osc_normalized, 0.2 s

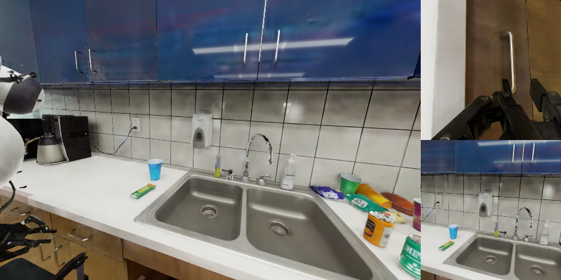R 290 373 105, 72 -47 -51, -58 0 -82, 30. Camera 16 -326 598, 95 25 -17, 27 -96 6

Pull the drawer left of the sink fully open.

[0.040, -0.028, -0.033, 0.000, 0.000, 0.000, 0.34]
